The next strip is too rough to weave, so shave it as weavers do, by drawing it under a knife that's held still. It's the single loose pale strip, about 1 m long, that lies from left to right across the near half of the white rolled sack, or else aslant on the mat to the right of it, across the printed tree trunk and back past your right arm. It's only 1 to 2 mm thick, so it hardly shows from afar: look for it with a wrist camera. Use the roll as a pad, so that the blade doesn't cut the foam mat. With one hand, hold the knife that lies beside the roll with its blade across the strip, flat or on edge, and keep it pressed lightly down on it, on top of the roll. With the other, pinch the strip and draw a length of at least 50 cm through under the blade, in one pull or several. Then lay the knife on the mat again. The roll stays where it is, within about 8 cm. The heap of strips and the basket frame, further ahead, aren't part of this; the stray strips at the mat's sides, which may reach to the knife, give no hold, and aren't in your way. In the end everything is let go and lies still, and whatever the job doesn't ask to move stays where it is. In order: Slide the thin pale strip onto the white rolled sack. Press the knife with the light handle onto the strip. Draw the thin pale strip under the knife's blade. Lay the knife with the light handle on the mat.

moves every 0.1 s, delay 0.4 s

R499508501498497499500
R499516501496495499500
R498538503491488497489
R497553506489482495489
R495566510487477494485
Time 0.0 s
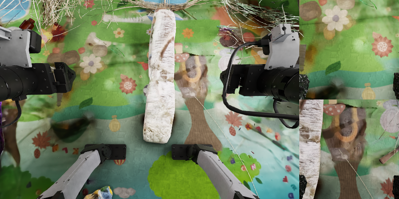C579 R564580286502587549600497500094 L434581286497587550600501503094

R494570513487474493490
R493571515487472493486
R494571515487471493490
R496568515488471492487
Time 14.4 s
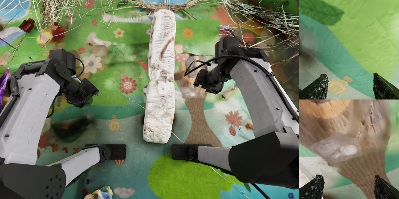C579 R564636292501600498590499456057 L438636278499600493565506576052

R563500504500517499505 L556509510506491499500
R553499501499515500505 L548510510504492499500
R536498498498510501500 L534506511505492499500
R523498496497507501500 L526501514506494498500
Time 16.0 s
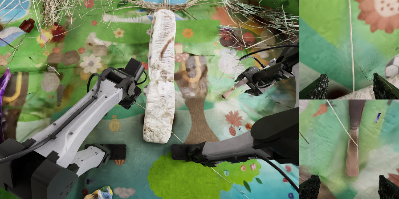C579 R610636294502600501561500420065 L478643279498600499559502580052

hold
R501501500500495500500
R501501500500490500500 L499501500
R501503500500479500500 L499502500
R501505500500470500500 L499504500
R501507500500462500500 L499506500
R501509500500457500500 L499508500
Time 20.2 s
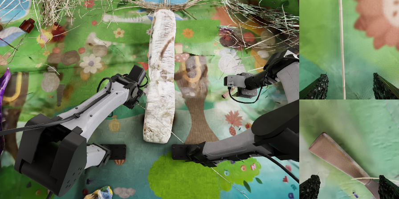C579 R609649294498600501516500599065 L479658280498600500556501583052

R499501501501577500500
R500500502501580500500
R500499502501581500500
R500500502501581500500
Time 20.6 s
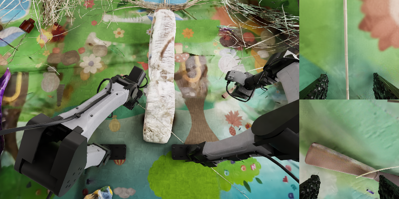C579 R609650294499600501556500583065 L479659279498600500556502583052

R500500502501581500500
R500500503501581500500
R500500503501582500500
R500500503501582500500
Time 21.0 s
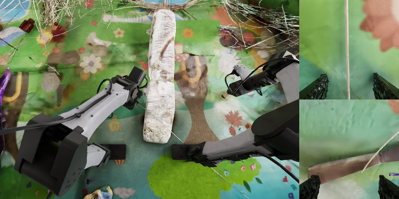C579 R610650293500600501597500525065 L479659279498600500556502583052

R500506503501560500500
R500511503501539500500
R501515503501522500500
R501517504502513500500
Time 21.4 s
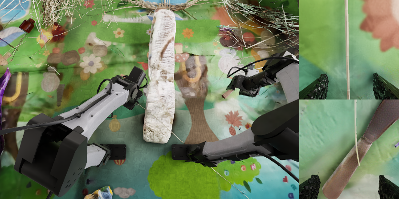C579 R610650292501600499588499452065 L479659279498600500556502583052

R502514505502508499500
R502511506503506499500
R502507507503505499500
R502504507503505499500
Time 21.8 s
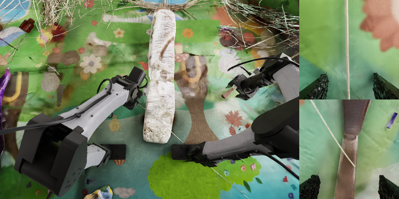C579 R610654291501600497565498424065 L479659279498600500556502583052

R502502506503505499500
R502501505502505499500
R501501504502504500500
R501500504502504500500
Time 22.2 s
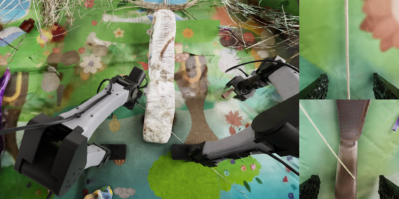C579 R610657291501600498563498422065 L479659279498600500556502583052

R501500504502504500500
R500500504502503500500
R500500503
hold
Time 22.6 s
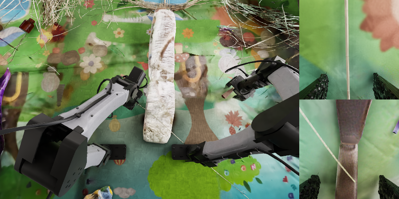C579 R610658291501600498562498422065 L479659279498600500556502583052

hold
hold
R499500500500500501460 L500500499500501499460
R499500500500500500460 L500500499501501499460
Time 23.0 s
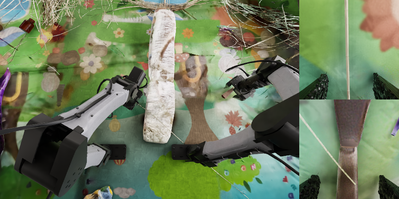C579 R611658292502600499560498420065 L479659279498600500556502583052

R499500500500500500460 L499500498500501500468
R500500500500500500474 L499498498500501500487
R500500500500500500480
R500500500500500500480
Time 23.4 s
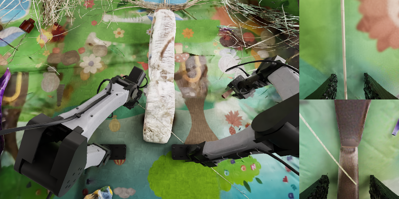C579 R610658292502600499560499420036 L479659280498600501556500583022

R500500500500500500480
hold
R500490500500498500490 L501496500
R500481500500497500490 L500494501500502499500
R498458500499492499490 L500487503500504499500
R496435498499488498490 L500480505500505500500
R478424491500484496490 L500473506500506500500
R460421482500480495490 L499468508500507499500
